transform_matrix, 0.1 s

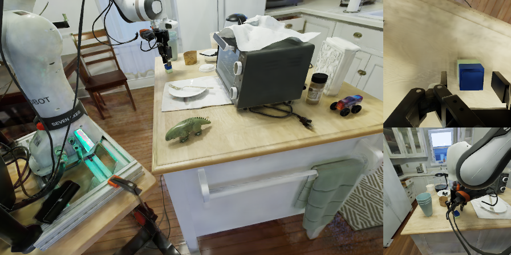R 569 196 53, -1 -1 -100, 28 96 -1, 59. Camera -43 -640 396, 51 59 -62, 69 -71 -11
matrix: -0.961 0.276 -0.007 0.569 0.276 0.961 -0.008 0.196 0.005 -0.010 -1.000 0.053; gripper: 0.059

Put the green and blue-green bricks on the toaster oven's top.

matrix: -0.967 0.256 -0.006 0.575 0.256 0.967 0.004 0.199 0.006 0.002 -1.000 0.034; gripper: 0.058
